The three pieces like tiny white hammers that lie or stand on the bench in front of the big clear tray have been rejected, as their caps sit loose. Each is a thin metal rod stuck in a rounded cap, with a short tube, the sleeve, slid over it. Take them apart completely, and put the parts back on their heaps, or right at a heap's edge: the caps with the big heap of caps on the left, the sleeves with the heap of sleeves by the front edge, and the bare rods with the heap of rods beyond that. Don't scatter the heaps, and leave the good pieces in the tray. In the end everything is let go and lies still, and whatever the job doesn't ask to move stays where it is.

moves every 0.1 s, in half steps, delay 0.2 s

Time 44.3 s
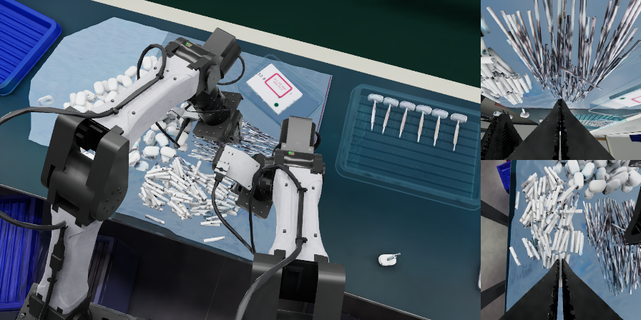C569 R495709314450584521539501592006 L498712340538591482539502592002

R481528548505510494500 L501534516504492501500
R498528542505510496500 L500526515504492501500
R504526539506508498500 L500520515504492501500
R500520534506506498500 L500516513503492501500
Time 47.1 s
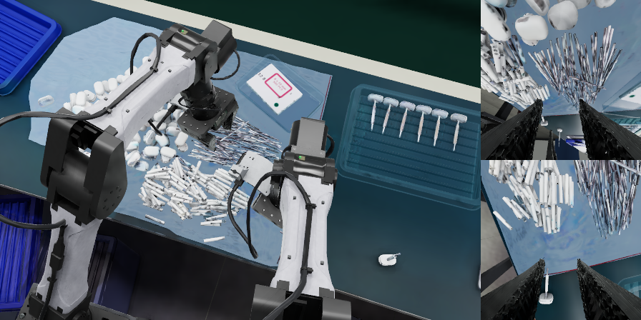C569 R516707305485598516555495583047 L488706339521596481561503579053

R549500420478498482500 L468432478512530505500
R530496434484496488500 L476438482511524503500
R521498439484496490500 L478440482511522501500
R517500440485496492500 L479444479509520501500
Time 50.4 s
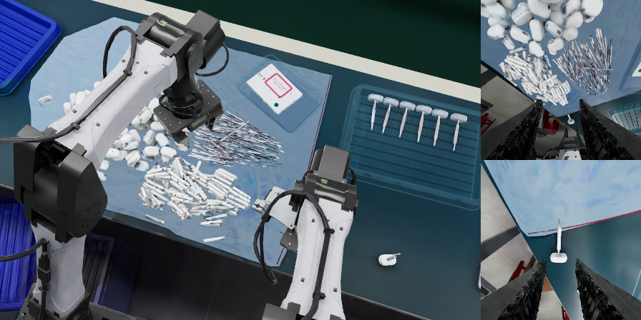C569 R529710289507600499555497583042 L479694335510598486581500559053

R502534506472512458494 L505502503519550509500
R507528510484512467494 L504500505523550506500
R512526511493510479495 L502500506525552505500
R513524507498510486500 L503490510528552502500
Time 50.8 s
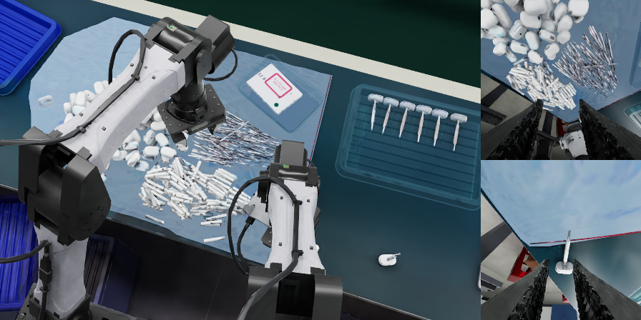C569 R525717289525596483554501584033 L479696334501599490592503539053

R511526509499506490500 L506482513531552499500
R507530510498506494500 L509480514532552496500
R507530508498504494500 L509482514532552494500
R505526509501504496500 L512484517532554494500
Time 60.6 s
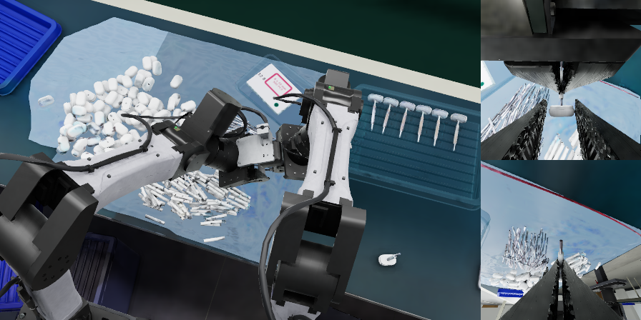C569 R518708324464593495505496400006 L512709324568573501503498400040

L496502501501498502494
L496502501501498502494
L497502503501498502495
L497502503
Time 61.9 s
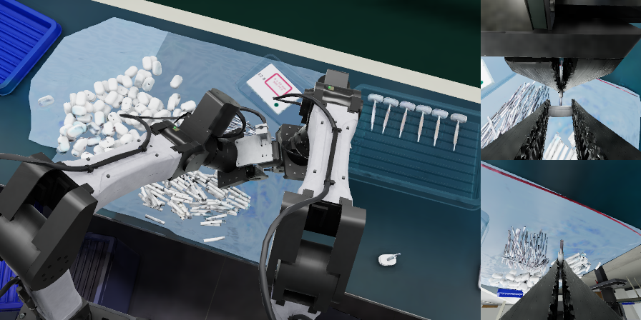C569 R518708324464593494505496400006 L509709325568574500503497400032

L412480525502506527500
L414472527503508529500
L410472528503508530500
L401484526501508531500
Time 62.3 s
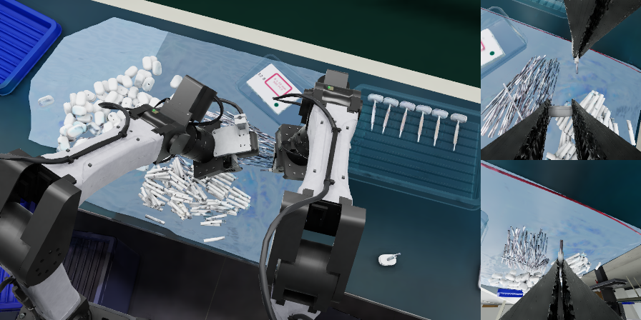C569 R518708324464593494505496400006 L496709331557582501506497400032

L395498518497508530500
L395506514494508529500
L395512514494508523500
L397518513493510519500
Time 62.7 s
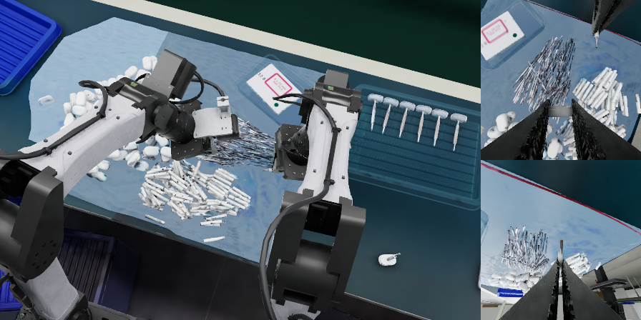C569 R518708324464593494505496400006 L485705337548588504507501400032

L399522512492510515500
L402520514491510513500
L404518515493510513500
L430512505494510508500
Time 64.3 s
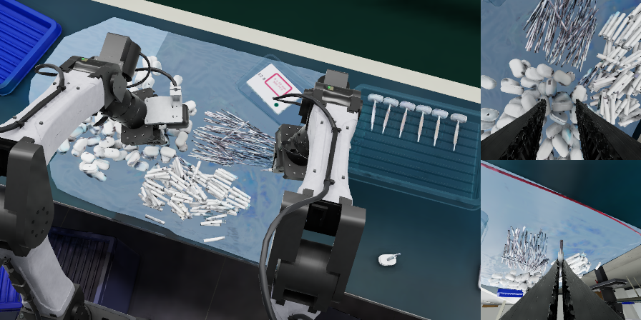C569 R518708324464593494505496400006 L460712345536593502504501400043

L500486494
L506464494
L535458483499500496495
L563452474500500492495
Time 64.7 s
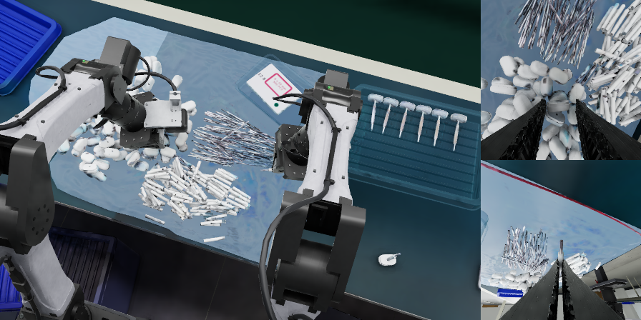C569 R518708324464593494505496400006 L459713344535594500503499400043

L574450475501498491494
L591448470503498489494
L593450469504494486494
L599452469504492484494
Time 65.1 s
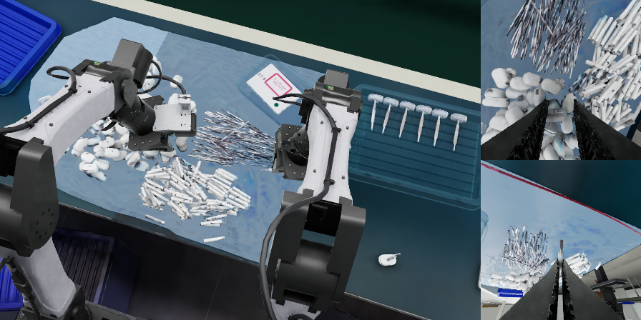C569 R518708324464593494505496400006 L467712340535594497500497400035

L577458478504492484494
L579460478506490477494
L582460475506490471494
L593458469506492467494
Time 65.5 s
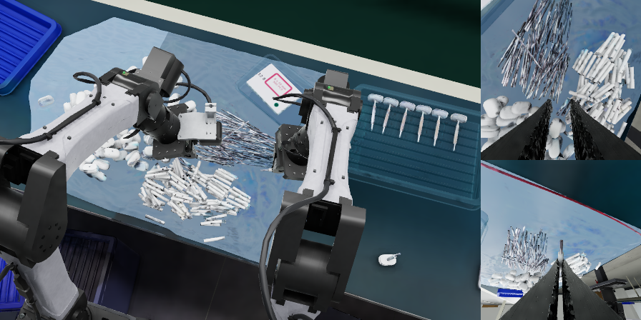C569 R518708324464593494505496400006 L477711336538592496500496400027

L608454469508494458495
L610452470509494453500
L607450473508492451500
L603448483509494455500
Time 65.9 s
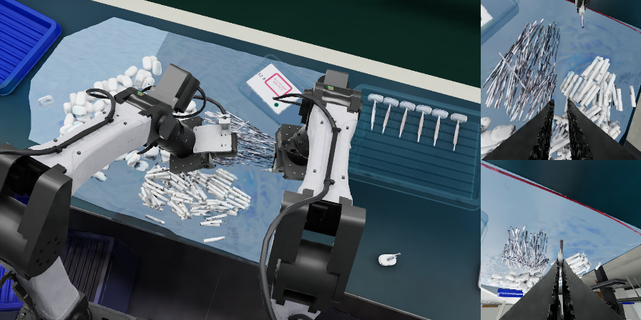C569 R518708324464593494505496400006 L487712329547588496501495400021

L598448493511494461500
L588448500510494465500
L577452499508494470500
L559456501507496475500
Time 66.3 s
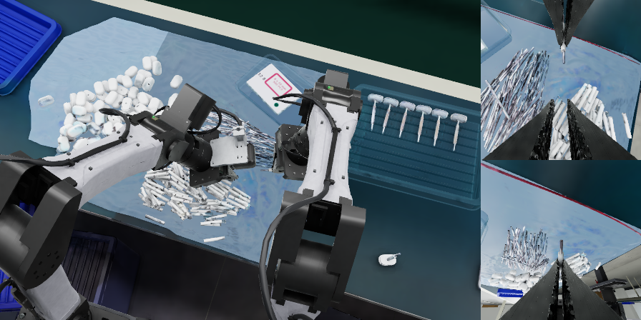C569 R518708324464593494505496400006 L499713324559581498502496400020

L552462500504496480500
L546468500504498484500
L546472500502498487500
L546478500502500487500
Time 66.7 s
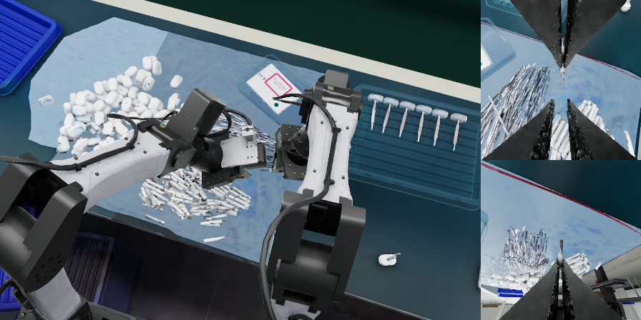C569 R518708324464593494505496400006 L504711324563577500503498400020

L545480503503498489500
L545482505503498489500
L544478505503498489500
L538474509503498491500
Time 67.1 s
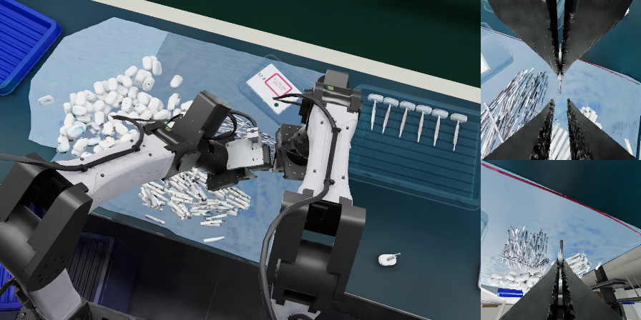C569 R518708324464593494505496400006 L506712323564577500503497400020

L533472511503498491500
L531470513505498490500
L531468511505498490500
L531470511505498490500
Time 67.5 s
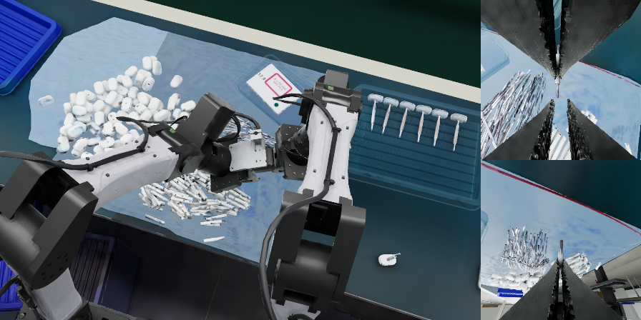C569 R518708324464593494505496400006 L507713323564577499503497400020

L528472510505498490500
L519480507504498492500
L509490503
L503494503
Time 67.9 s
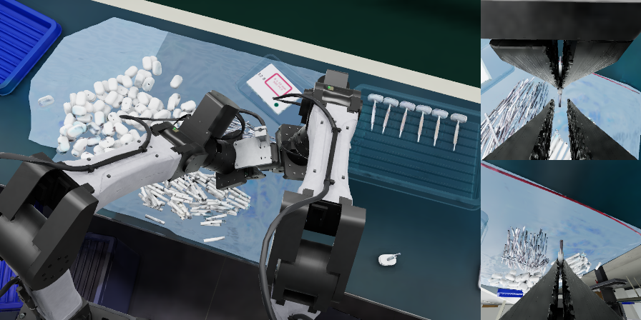C569 R518708324464593494505496400006 L511710324567574501503498400020

L503494501
L500496500
hold
hold
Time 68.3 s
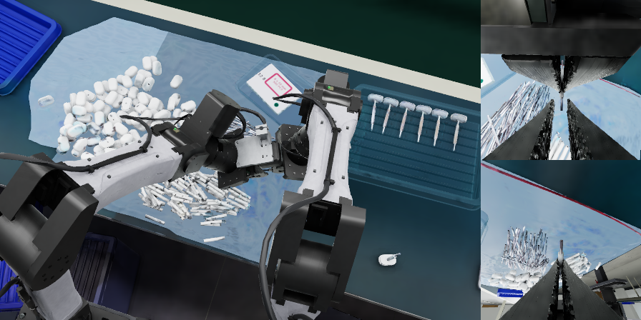C569 R518708324464593494505496400006 L511709324568574502504498400020

R500498500500500500509
L499496496
L499496496500502500495
L499498496500502500495
L499498496500502500495
L499498496500502500495
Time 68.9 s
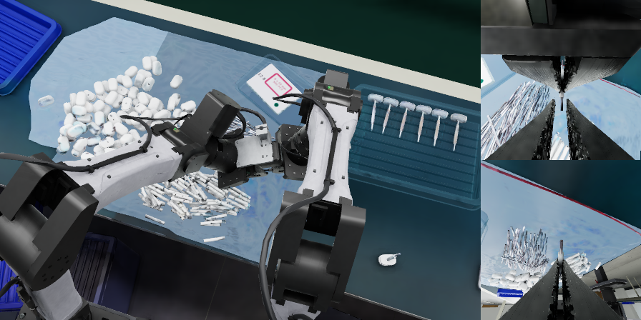C569 R518708324464593494505496400006 L511709324568574502504498400016

L499498496500502500495
L499498496500502500495
L499498496500502500495
L499498496500502500495
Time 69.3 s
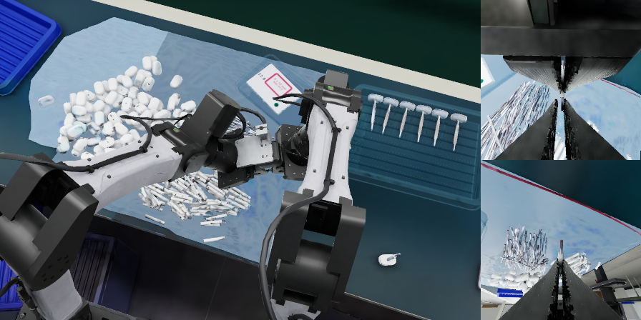C569 R518708324464593494505496400006 L511709324568574502504498400010

L497498499500500500495
hold
hold
hold
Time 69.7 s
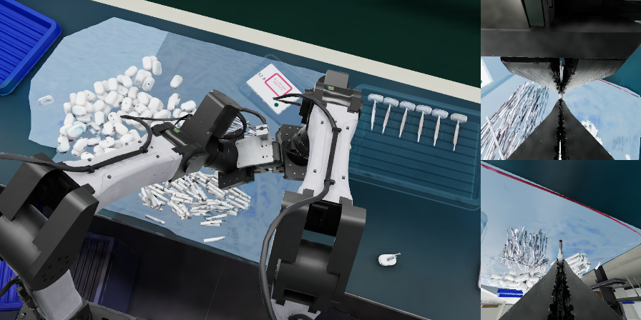C569 R518708324464593494505496400006 L512709324568573501503498400002

R503500501 L492498500501500502509
R505500503 L487498500
R511500503 L477498499
R515502502 L468498497
R520502502 L460498493
R522506504 L452502494
R518508505 L459504496
R515510502 L462506493
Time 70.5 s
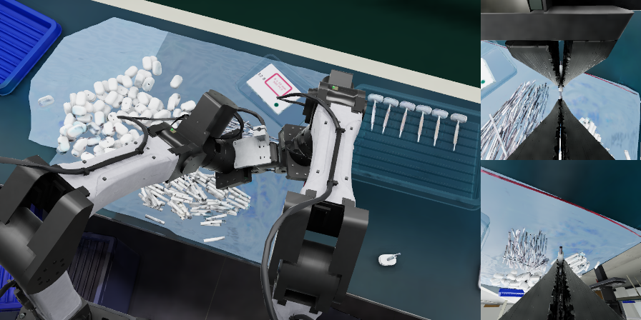C569 R520708324463593495504496400006 L510708324568573502503500400002

R513514500 L462510493
R515514500 L460510492
R515516502 L460510492
R515518500 L460512492495498504500
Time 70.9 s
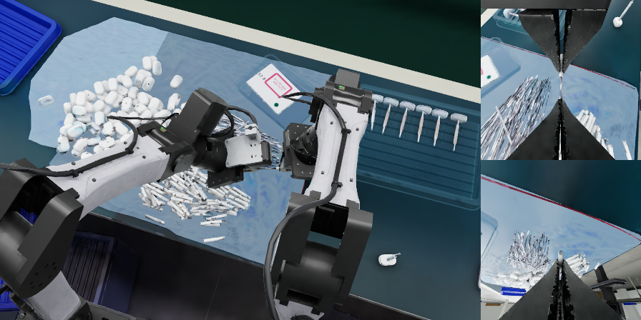C569 R522707324464593496503497400006 L507707324569573502502500400002

R515520500 L459512490495498504500
R512522498 L463514488495500504500
R510524497494496502500 L467514489495500504500
R508526498494496502500 L474516489494500506500
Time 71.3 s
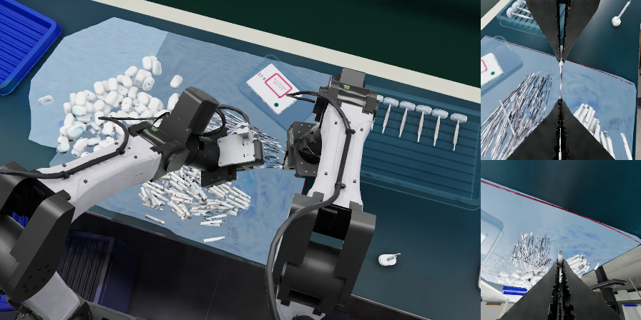C569 R523706325464593497503499400006 L504706324569572502503501400002

R506526498494498502500 L476516491494498506500
R504524499494498502500 L478516490494498506500
R504524499 L479514492495498506500
R502522499 L481514493495498504500
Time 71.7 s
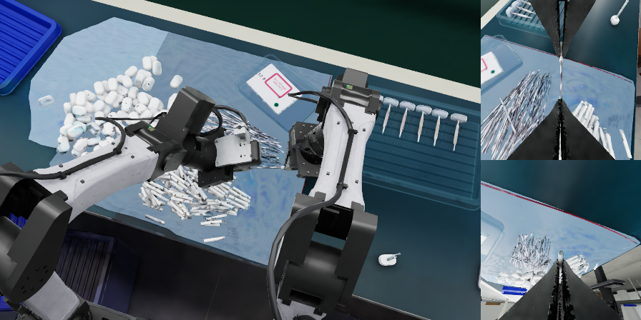C569 R524706324464593497504498400006 L503706324569572502502500400002

R502514499 L488508495
R501504502 L496502499
hold
hold
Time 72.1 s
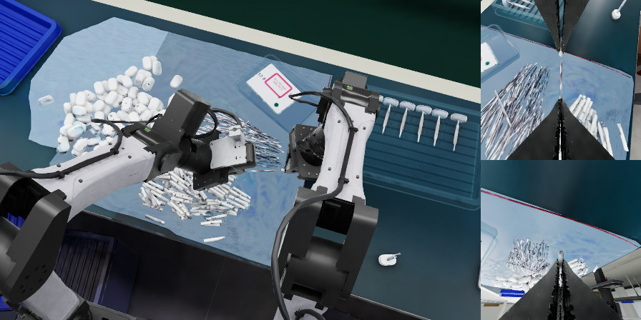C569 R524709324463593494505496400006 L500708323568574501503498400002

hold
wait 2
R499502498500500500507 L487502525500508500500
L471506549500518500500
L474506550500516500500
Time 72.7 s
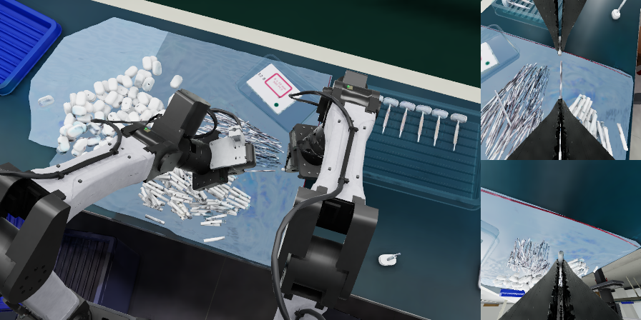C569 R524709324463593495505496400006 L500708323568574500503498400002

R484502495500506500500 L473518554498522501500
R467502489500512500500 L469528543494530502500
R453502483500516500500 L465530555492534502500
R460490493506516498500 L469528541492526502500
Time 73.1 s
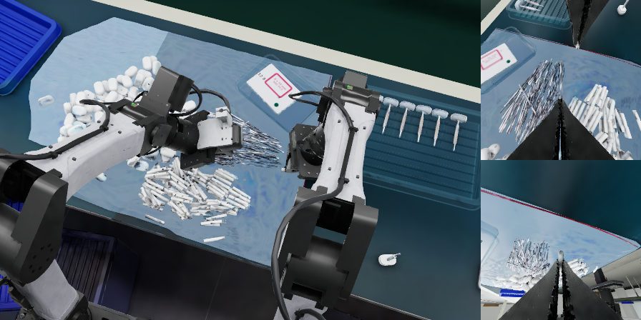C569 R524711323463592493503494400006 L494707334568573498495501400002

R444474507513518494500 L475534520490524503500
R430470511516524491500 L481542506488524502500
R422476505514526491500 L485546511488522502500
R415480516514522490500 L487548506488514502500
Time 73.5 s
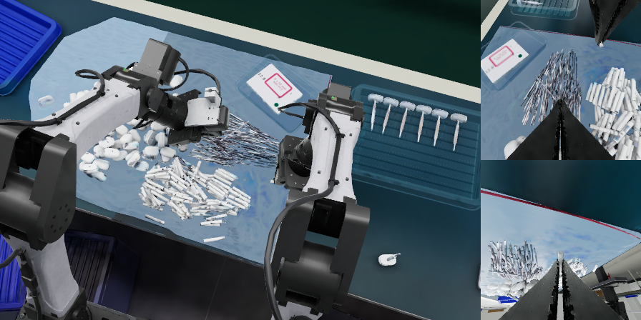C569 R518713319463592491498490401006 L489708343567574494487504401002

R418484532512520486500 L492546494490510501500
R423486536512516484500 L500540487489506499500
R427490533512514484500 L505540488489504499500
R433492533512514484500 L503546489487502500500
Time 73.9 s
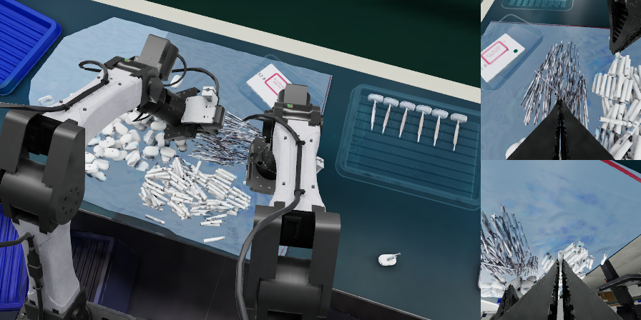C569 R504712319467594493493490401006 L487712346566574489480503402002

R459500529513512488500 L503544489488502502500
R479508527512512492500 L503542491488502502500
R495510525511510495500 L503538491490502501500
R502514518510510497500 L503536491490502501500
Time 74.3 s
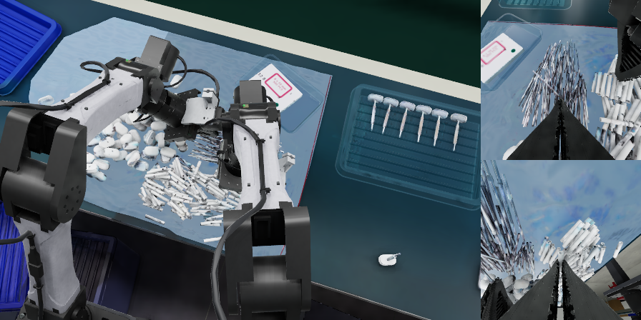C569 R493713320474596494492491401006 L487713345566574488479503402002

R500514513506508498500 L503534491490502501500
R499512509506506498500 L503534491490502501500
R498510507504506499514 L504528492492502500514
R500510506504506499509 L503514497496500499511
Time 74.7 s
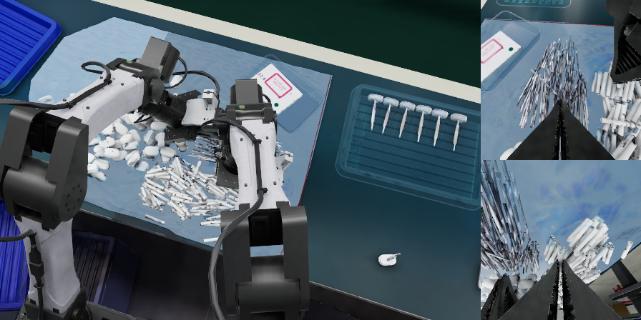C569 R493714322475597497490494401006 L487715345566574487479501402002

R499510504504506499500 L504502499499500498506
R497510505 L504496501
R497506505 L504498501
R497502505
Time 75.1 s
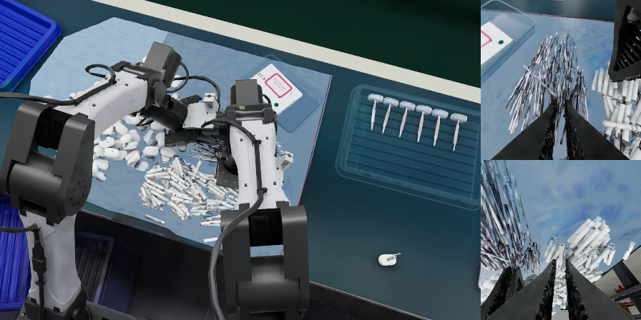C569 R493714322475597497488494401016 L487718344565574484479498402014

R499498504
R498478501 L500496500
R498456501 L500492500
R515442493500502494524 L500486500
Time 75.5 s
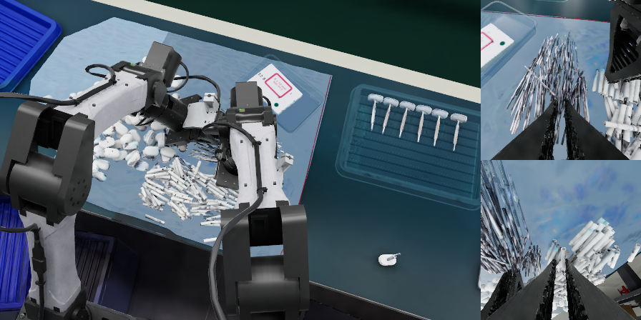C569 R493716323476597499486495401016 L487718344566574485478499402014

R531428486498504486524 L498480501
R556434470496508474514 L498472501
R575442458496510466500 L500464500
R571454459494510468500 L499462498
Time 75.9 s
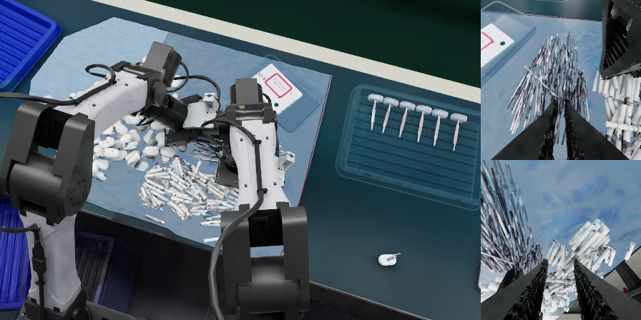C569 R495713323479598498485495401038 L487718344566574485478499402014

R581468450491512465500 L500456500
R587480442486514462500 L499450498
R577482443487512466500 L500448500
R583474445489514464500 L497444499
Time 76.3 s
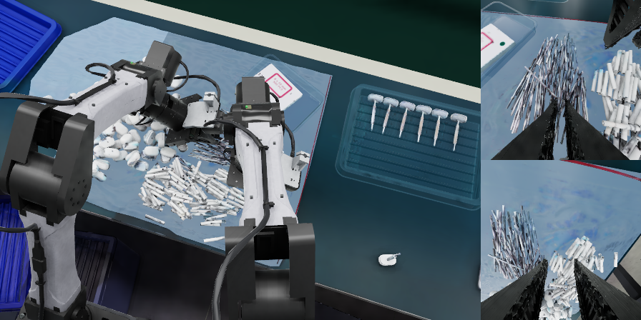C569 R506710319496600497479497402039 L487717344565574484478498402014

R587472444488514462500 L495438497
R576472447487512466500 L496436499
R583472443486514462500 L492432496504502501540
R586472440484514461500 L490430495504502501540
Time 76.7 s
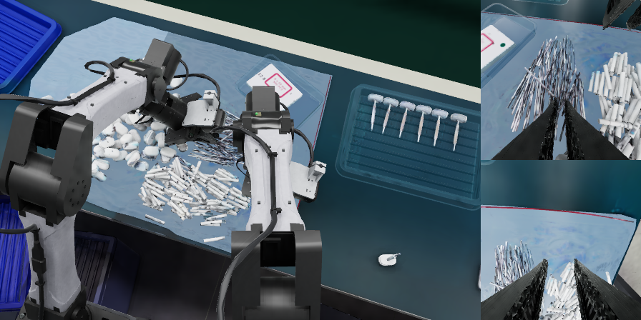C569 R515710314510599494473497404039 L487715344565574483478496402014

R577472443485512465500 L487436493504502501521
R582470441484512463500 L482436489505504503500
R587470437482512462500 L476434489505504503500
R577468443483510465500 L476438491505504503500
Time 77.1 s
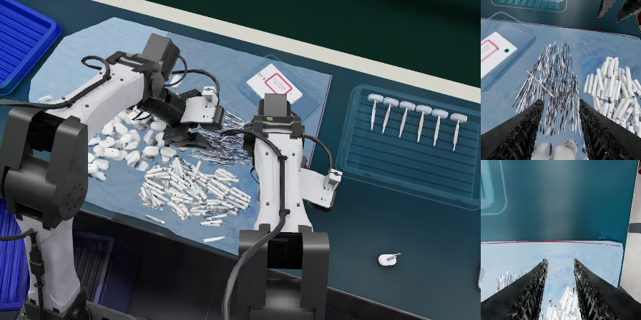C569 R525710309525596487466497406039 L487711343565574482478496403053

R582466441482512464500 L472436490508504504500
R585468438479512460500 L469436489508504504500
R574470441479512465500 L471440488506504505500
R580474440476512463500 L467440489506504506500
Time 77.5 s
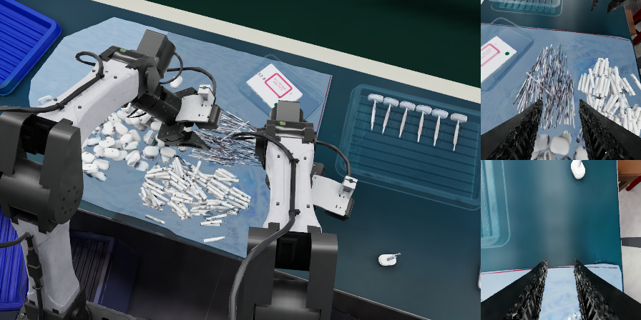C569 R537709304541589480459498409039 L485707341564574481475496403053

R583478437474512462500 L466440485506504506500
R573484438473510467500 L468446485506504506500
R571494438469510468500 L469448487507502508500
R565500446470508470500 L471452488507502508500
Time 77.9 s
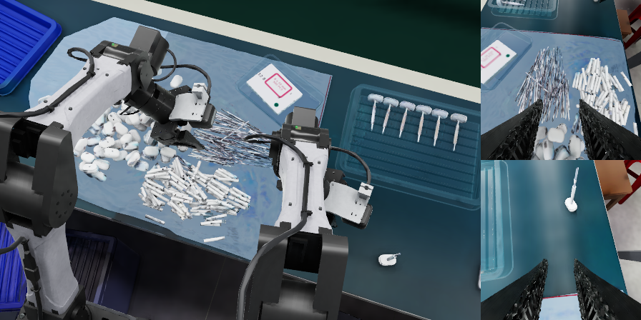C569 R547707299551582474453501412039 L483703340564574480474496404053

R562504449470508472500 L472456492507502508500
R555502454473508475500 L473456494507502508500
R547496462478506477500 L474458496507502508500
R541494469481504481500 L475460493507502508500
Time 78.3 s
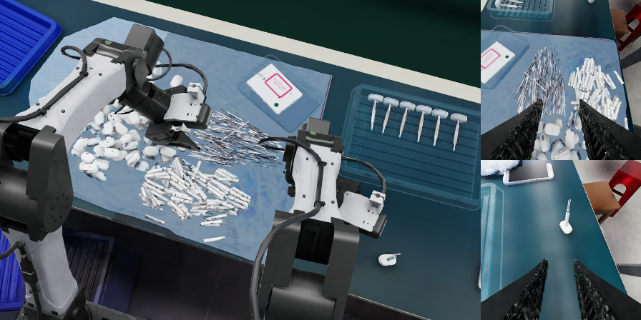C569 R555709293559572463448499415039 L481700339563575479472496404053

R535494472483502484500 L477462493506500506500
R530496474483502486500 L477462494508500506500
R528498477486502488500 L477464494508500506500
R526498477486502488500 L477466494506500506500
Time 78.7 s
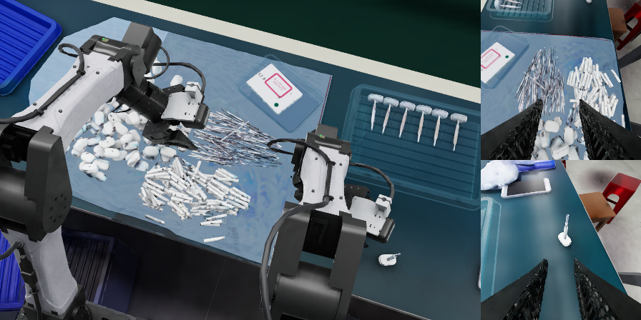C569 R560710290563566458445499417039 L480699338562575478472496404053

R527498479486502488500 L479468492504500507500
R523498480486500490500 L479468492504500507500
R518496484487500491500 L479468494504500507500
R512494486489498493500 L480468496507500508500
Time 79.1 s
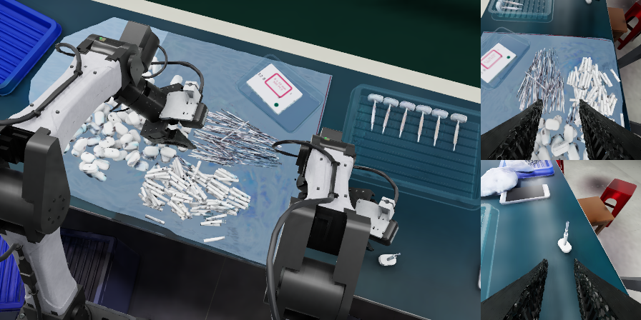C569 R563710289565562455443499418039 L479698338562575479471497404053

R511494488490498495500 L482468495507500508500
R510494486491498497500 L482468497506500506500
R509492487489500497500 L485472498506500505500
R507494489491500497500 L489484499
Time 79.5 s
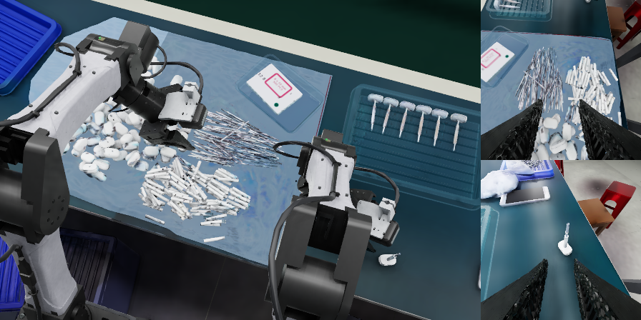C569 R564711288566560455443500418039 L478697338561576479471497404053

R503494491491498499500 L492498496
R502494493494498500500 L499504496
R500494494 L499504498
R498496494
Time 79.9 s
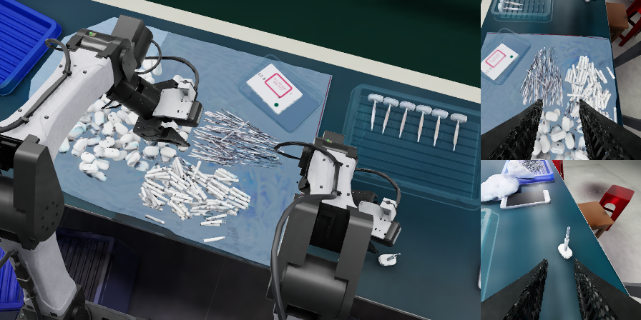C569 R565710288567558454444499417039 L477694338560578481471498404053

R498496494
R499496496
R499498498
R499498498
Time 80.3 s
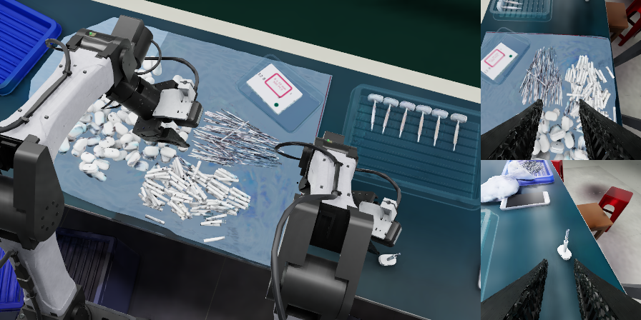C569 R565710287567558453444498417039 L477694338560578481471498404053

hold
hold
hold
hold
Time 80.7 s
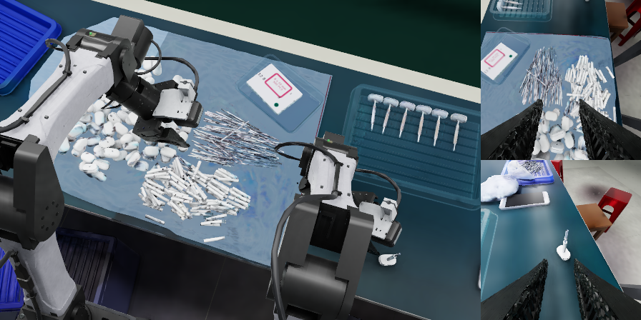C569 R565710287567557453444497417039 L477694338560578481471498404053

R504484492495492491495
R509468482490484482495
R516454478487478473492
R522440489491474465492
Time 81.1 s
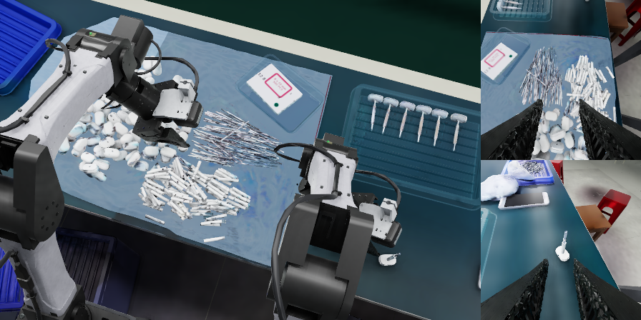C569 R565710285568555452445494417036 L477694338560578481471498404053

R531456505501478470492
R536478510508486479493
R534492517512490486495
R533496517515496489500
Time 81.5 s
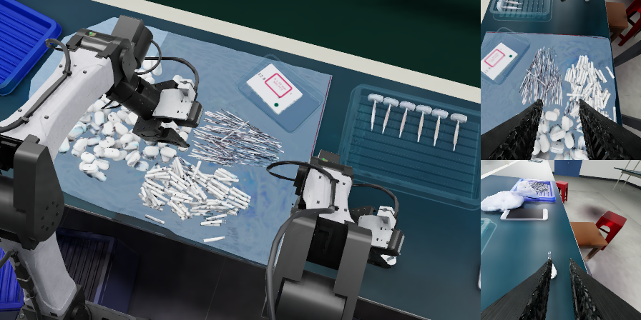C569 R567705279577543453453489412025 L477694338560578481471498404053

R524494522516496491500
R518492524518496490500
R511490522516496491495
R510488520516498491495
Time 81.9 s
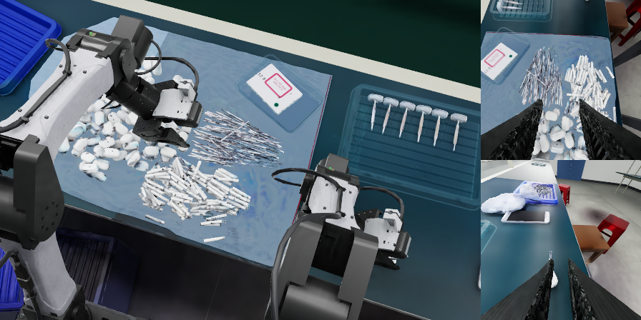C569 R570706278579541454455489412022 L477694338560578481471498404053

R510486520516500491492
R508488519516500491492
R507488517515500493493
R506492513513500494495
